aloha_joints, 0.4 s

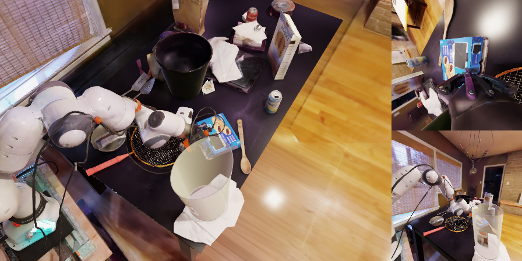R joints -11 46 -2 -109 13 193 -96, 729 -205 65, 58 -21 -79, -74 26 -62, 2. Camera 236 -654 1174, 37 38 -85, 72 -69 0
[-0.195, 0.804, -0.039, -1.895, 0.223, 3.374, -1.668, 0.02]

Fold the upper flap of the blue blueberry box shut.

[-0.195, 0.804, -0.039, -1.895, 0.223, 3.374, -1.668, 0.08]
